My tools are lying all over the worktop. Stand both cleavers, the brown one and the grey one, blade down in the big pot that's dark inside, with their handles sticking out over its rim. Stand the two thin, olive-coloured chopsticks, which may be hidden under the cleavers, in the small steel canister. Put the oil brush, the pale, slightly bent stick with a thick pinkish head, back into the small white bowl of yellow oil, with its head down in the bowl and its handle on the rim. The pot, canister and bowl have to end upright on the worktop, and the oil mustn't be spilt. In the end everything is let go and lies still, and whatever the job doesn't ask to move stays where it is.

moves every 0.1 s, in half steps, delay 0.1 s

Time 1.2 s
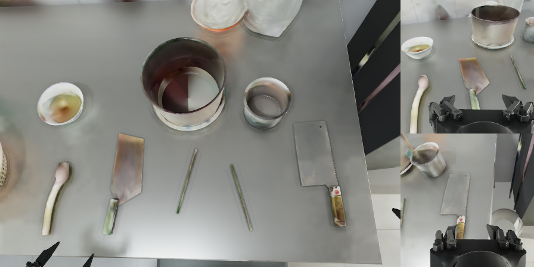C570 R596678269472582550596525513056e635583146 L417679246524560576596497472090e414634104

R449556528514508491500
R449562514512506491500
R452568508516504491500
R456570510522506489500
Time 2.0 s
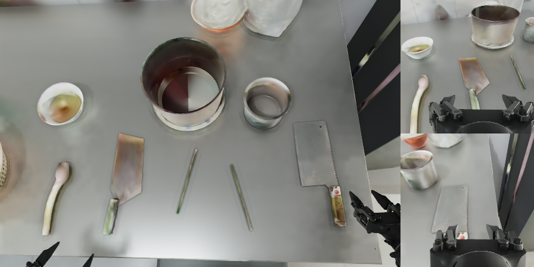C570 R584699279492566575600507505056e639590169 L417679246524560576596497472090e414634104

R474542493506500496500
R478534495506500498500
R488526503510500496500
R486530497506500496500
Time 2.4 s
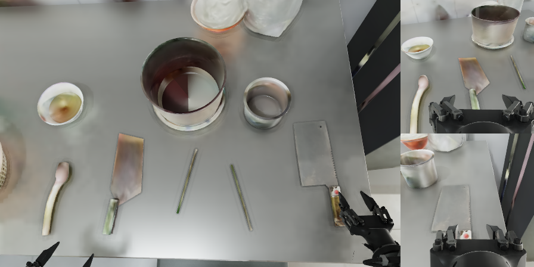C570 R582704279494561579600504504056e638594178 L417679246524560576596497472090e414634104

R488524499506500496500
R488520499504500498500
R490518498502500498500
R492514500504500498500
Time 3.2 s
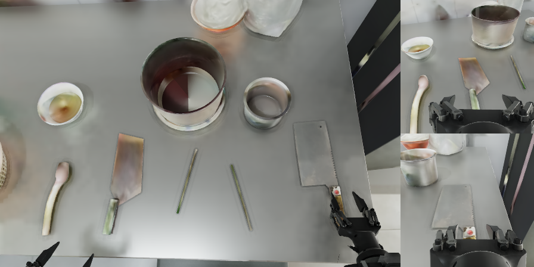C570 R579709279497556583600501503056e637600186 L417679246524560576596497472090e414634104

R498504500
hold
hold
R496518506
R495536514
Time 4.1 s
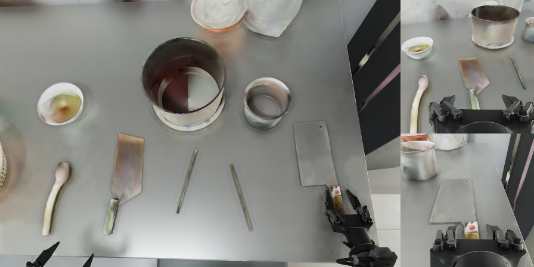C570 R579716282497556583600500503056e635605192 L417679246524560576596497472090e414634104

R498512502500502500460
R498506500500502500460
R498502500500500500460
R500500500500500500475
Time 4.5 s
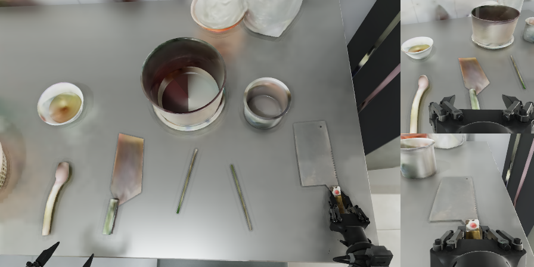C570 R578717283498556583600500502026e634606194 L417679246524560576596497472090e414634104

R500500500500500500475
R500500500500500500475
R500480502492500500490
R500458504484500499490
R500430510480500501490
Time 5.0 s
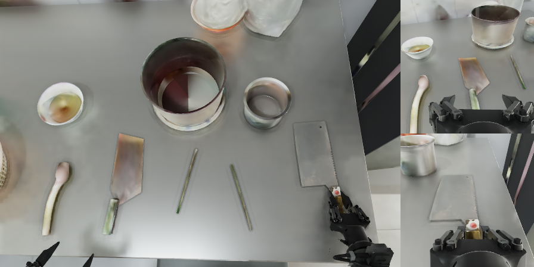C570 R578716282498562578600500503026e635603191 L417679246524560576596497472090e414634104

R501414514480502501490
R503400520484502501490
R501392528486500501490
R502392532488502501490
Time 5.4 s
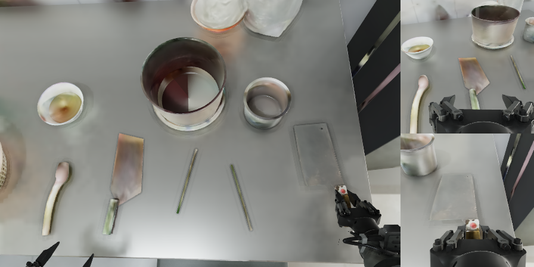C570 R578700282499577564600500503026e638595183 L417679246524560576596497472090e414634104

R502394532490502500490
R497430526
R499462522
R500488508
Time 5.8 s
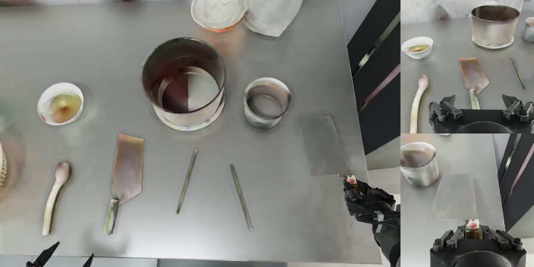C570 R578690285499579561600500502026e638593180 L417679246524560576596497472090e414634104

R500492504
R500492504
R500492504
R500494504
R500494504
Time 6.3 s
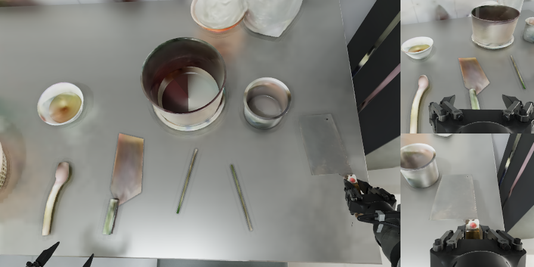C570 R578689285499579561600500502026e638593180 L417679246524560576596497472090e414634104

R500496504
hold
hold
hold
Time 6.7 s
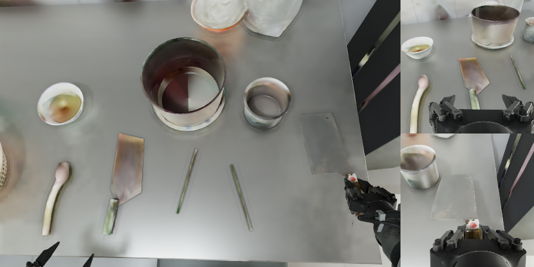C570 R578689285499579561600500502026e638592178 L417679246524560576596497472090e414634104

R508480496502492494490
R518460491501482488490
R529440489503476484490
R539428488505474482490
R543422486507472480490
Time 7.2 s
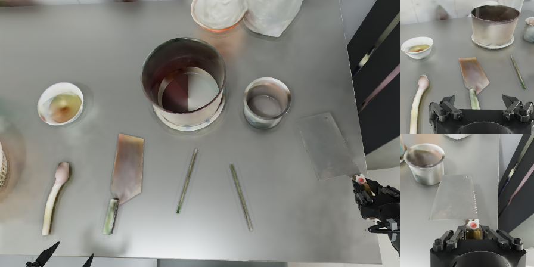C570 R582679283496579562597489521026e638590168 L417679246524560576596497472090e414634104

R545420486507472480490
R547418484509472480490
R549418486511472479490
R549420482511474477490
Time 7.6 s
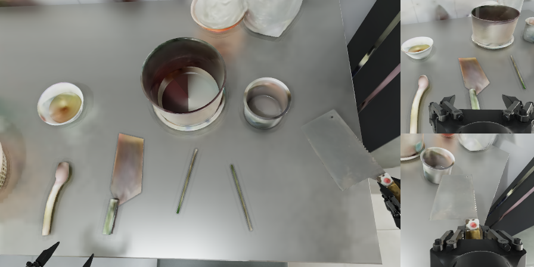C570 R590660280492575566585471544026e636585150 L417679246524560576596497472090e414634104

R551424480509474478490e476452425
R549424478509472478490
R555424479511474477490
R555424481513476477490
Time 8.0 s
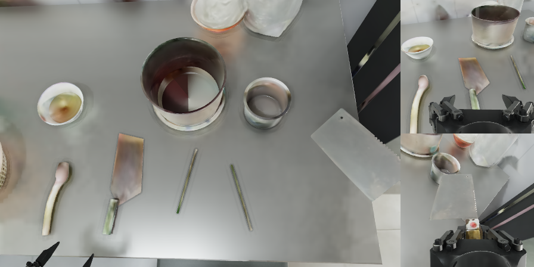C570 R596646276488572569569457558026e631579137 L417679246524560576596497472090e414634104

R553424481515476477490
R539432488515476479490e468470449
R530440495515476479490e476478463
R496462506515476477490
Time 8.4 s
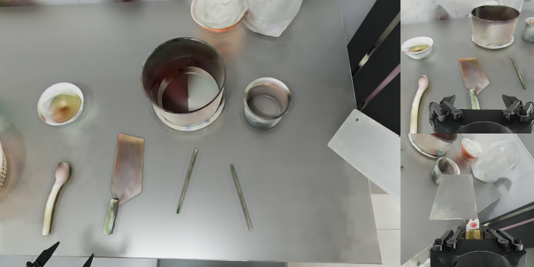C570 R601632274483566573547440565026e626575128 L417679246524560576596497472090e414634104

R471476519517478477490
R441490527517476481490
R429500531515476483490
R441508525510482490490
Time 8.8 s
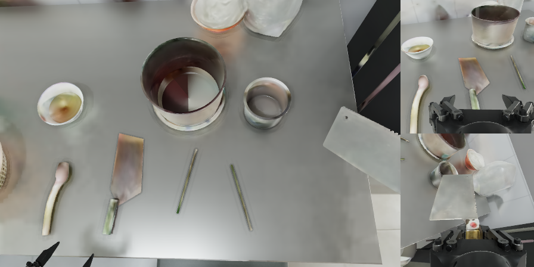C570 R593628279481559578525426562026e627575129 L417679246524560576596497472090e414634104

R439508525512484489490
R435506529513484485490
R435508523511484487490
R435508525511482487490
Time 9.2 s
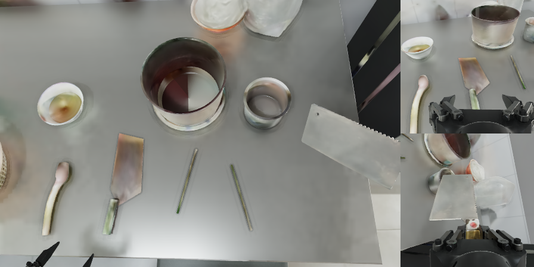C570 R580629285478553582508418556026e631577138 L417679246524560576596497472090e414634104

R435508529513484485490e525526553
R437508527513486487490e523526553
R429502527515484487490
R429504529515484485490
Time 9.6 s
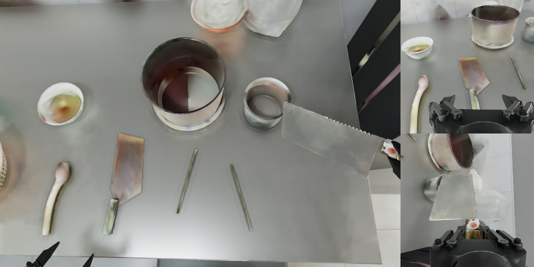C570 R569629291476547585492412547026e635581148 L417679246524560576596497472090e414634104

R433508525511484487490
R431508525513486485490
R431506529515486483490
R429506523513486487490
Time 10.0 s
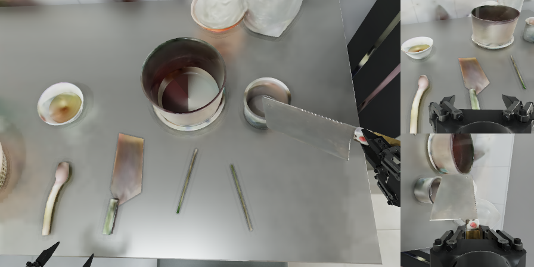C570 R558629296473542587478410537026e638585160 L417679246524560576596497472090e414634104

R431508523513488485490
R429508527515486481490
R431508523511486485490
R435506527513490485490
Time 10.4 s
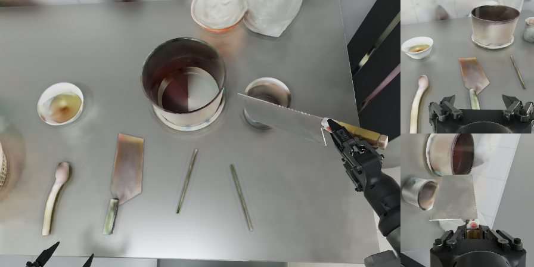C570 R546630301471537588463410525026e638592175 L417679246524560576596497472090e414634104

R431504531515490481490
R431506525513488485490
R431504525513490483490
R433504529515492479490
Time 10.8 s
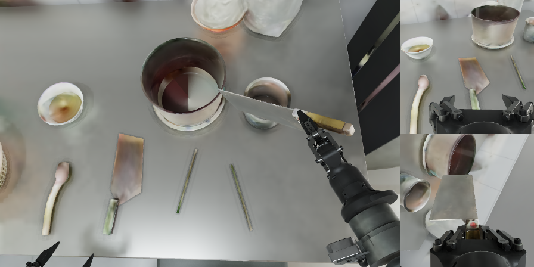C570 R534631307471531590447416512026e635600192 L417679246524560576596497472090e414634104

R433502525513490483490
R431500525513490483490
R431502529515492479490
R433500525513492483490
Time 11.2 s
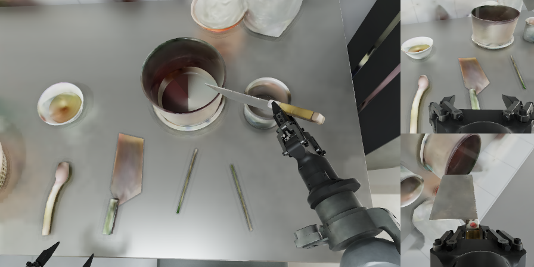C570 R524631312470527592435424502026e630605204 L417679246524560576596497472090e414634104

R431500525513490481490
R429500529515492477490
R437500525511494481490e455530558
R431500523511492479490e453530556
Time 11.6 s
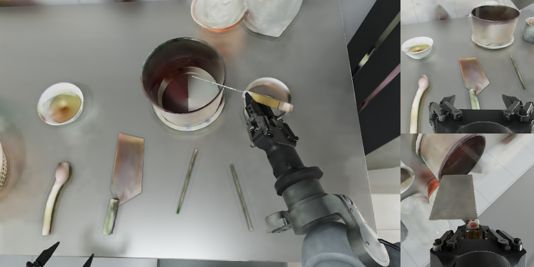C570 R512632317470524592424435492026e622609218 L417679246524560576596497472090e414634104

R429500527513492477490
R437500523511494481490
R435498523511494479490
R429498527513492475490
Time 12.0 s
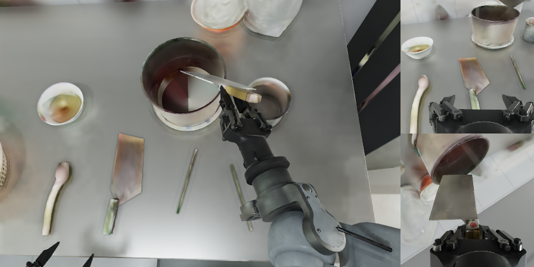C570 R501633323471522593415450485026e612612228 L417679246524560576596497472090e414634104

R437496523511494481490
R437504523511494479490
R431514527511494473490
R439512523509496478490
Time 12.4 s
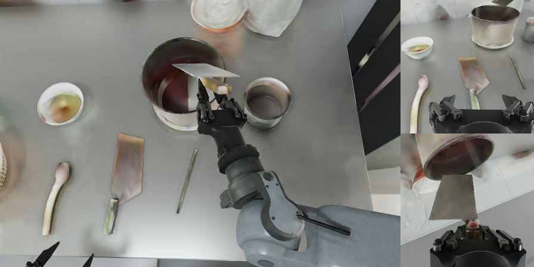C570 R490635328471520594408468478026e602612238 L417679246524560576596497472090e414634104

R447526519507496484490
R455548518507496484490
R457564518505496482490
R470544509502496490490
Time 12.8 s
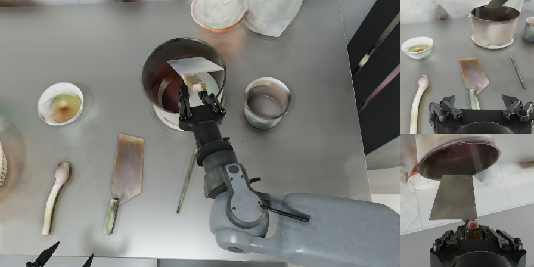C570 R481643333471520594405482475026e592614244 L417679246524560576596497472090e414634104

R476544507502498494490
R480558511504498492490
R478578509502498490490
R484554505502498494490
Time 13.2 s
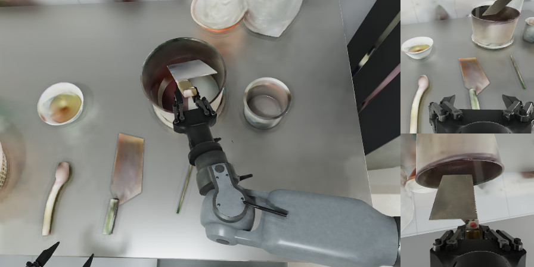C570 R478653335472519594404488474026e588616245 L417679246524560576596497472090e414634104

R482552505502498494490e472510509
R482560509502498494490e466512510
R482568509502498494490
R484550507502500496490
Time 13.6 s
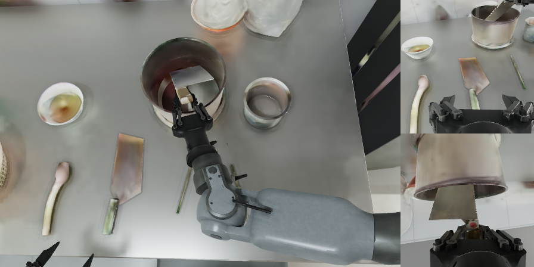C570 R475665337472520594404493473026e582620246 L417679246524560576596497472090e414634104

R488544505
R488536505502498498490
R490536504
R492530502
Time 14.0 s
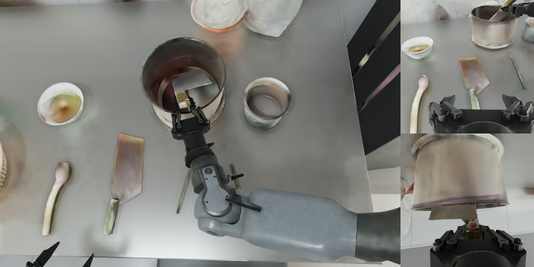C570 R474672338472520594404495473026e579623246 L417679246524560576596497472090e414634104

R492522500
R492518500
R494514502
R494512500500500500490
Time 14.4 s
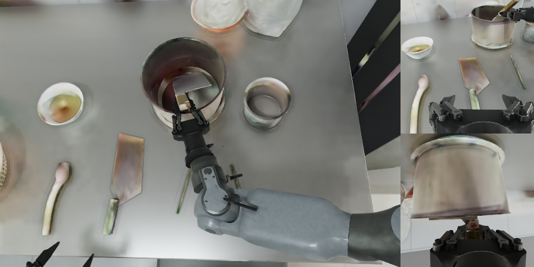C570 R474675339472520594404495473026e578624246 L417679246524560576596497472090e414634104

R494512500
R494512498
R494512498502498500490
R494508500
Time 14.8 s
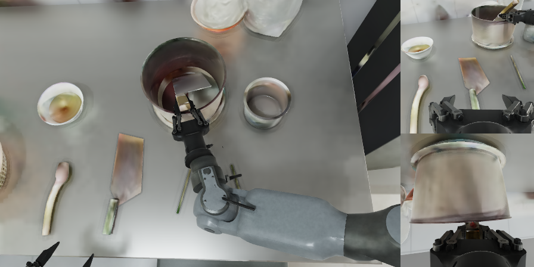C570 R474677339472520594404496472026e577625246 L417679246524560576596497472090e414634104

R494504500
R496502498e498510496
R496502496e500510496
hold
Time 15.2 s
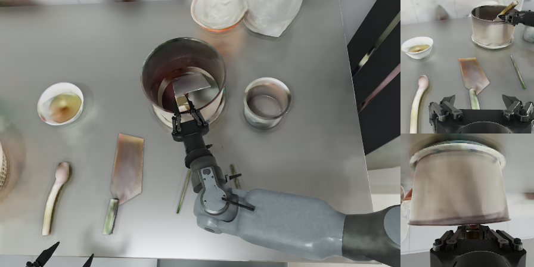C570 R473678339472519594404496472026e576626246 L417679246524560576596497472090e414634104

hold
hold
hold
hold
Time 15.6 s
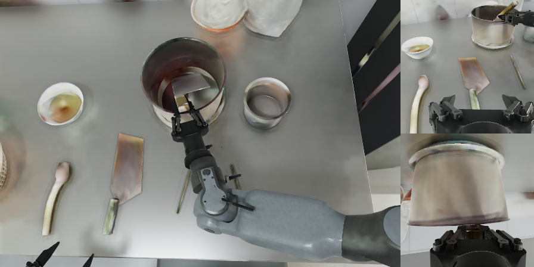C570 R473678339472519594404496472026e576627246 L417679246524560576596497472090e414634104

R500500500500500500517
R500500500500500500517
R500500500500500500514
R500504500
hold
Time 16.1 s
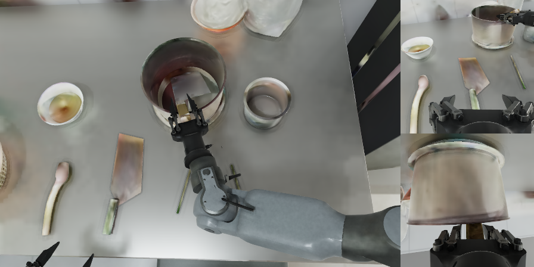C570 R473677339472519594404496472042e577627245 L417679246524560576596497472090e414634104

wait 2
R507500476
R514498451
R519500433
R523500429
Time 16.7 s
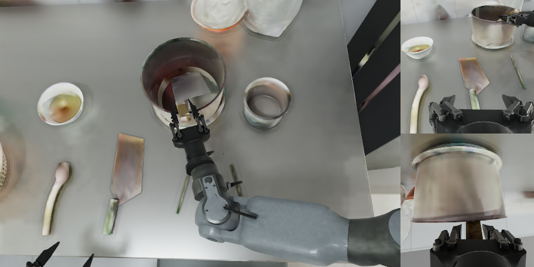C570 R475677332472519594404496472042e580627244 L417679246524560576596497472090e414634104

R518500447
R518502447498500498500
R523500439
R517502441
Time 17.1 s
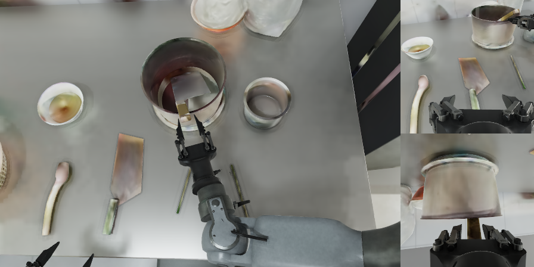C570 R479676319472519594404496472042e586626242 L417679246524560576596497472090e414634104

R523508443494500498500
R531510438490500498500
R531510438492498498500e539506474
R537514442490500496500e541506472
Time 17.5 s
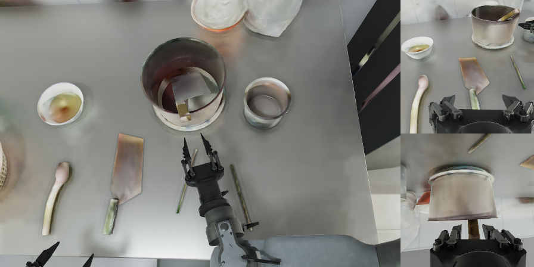C570 R484678307472525593404496472042e592627238 L417679246524560576596497472090e414634104

R543522442486502497500
R541520440484502497500
R528514463490500496500
R528514463490500496495
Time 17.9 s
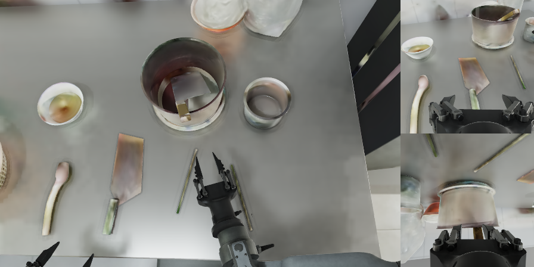C570 R490681298473532591404496473042e598626234 L417679246524560576596497472090e414634104

R538520452488500495495
R543524442484500495500e542498466
R530516465490500496500e531504473
R530514465490502498500
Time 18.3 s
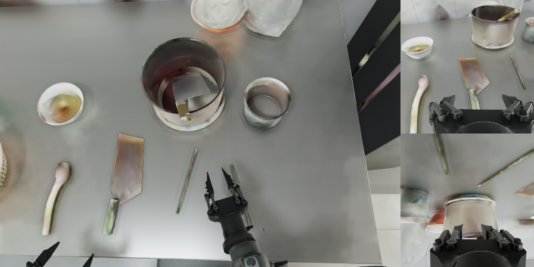C570 R497685288474541587404497473037e605625230 L417679246524560576596497472090e414634104

R538518452486502497500
R545524440482500495500
R530514465490500496500
R530514465488502495495
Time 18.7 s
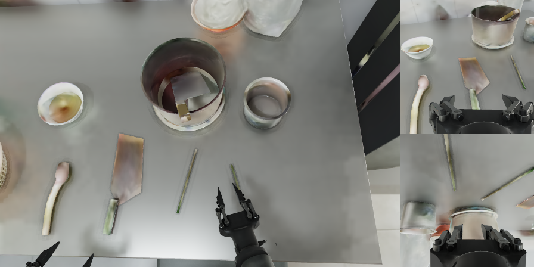C570 R504688280476550583404497474037e610623225 L417679246524560576596497472090e414634104

R536520450482500493495
R541520442478500493500e538484466
R531510469488502497500e527494473
R529514469484502497500
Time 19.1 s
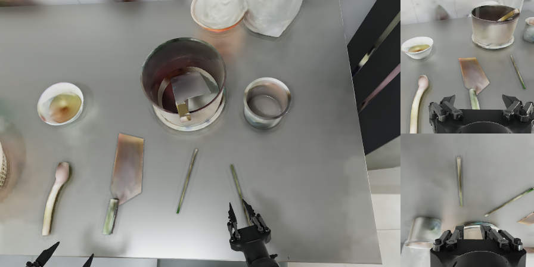C570 R510693270478562576403498474033e615621221 L417679246524560576596497472090e414634104

R536524452474500491500
R530514463480500493500
R523520479480502493500
R521534479472502491500
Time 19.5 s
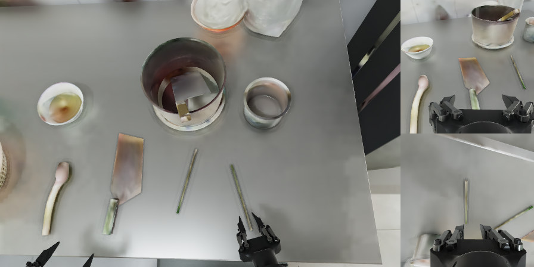C570 R516699262483576562403499475033e618618219 L417679246524560576596497472090e414634104

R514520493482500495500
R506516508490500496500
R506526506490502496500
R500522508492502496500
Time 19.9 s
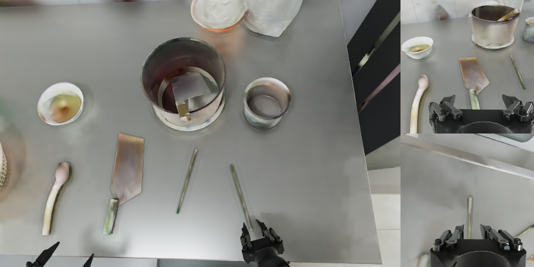C570 R517704261485582555403499475033e618617220 L417679246524560576596497472090e414634104

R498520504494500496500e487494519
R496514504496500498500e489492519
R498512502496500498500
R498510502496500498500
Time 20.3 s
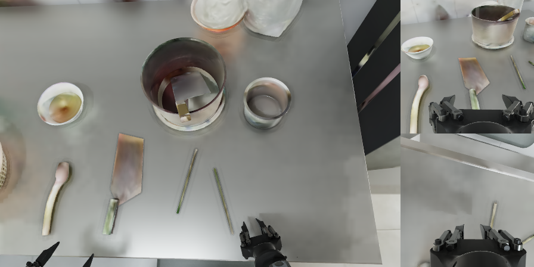C570 R517707262487585552403500476033e616617223 L417679246524560576596497472090e414634104

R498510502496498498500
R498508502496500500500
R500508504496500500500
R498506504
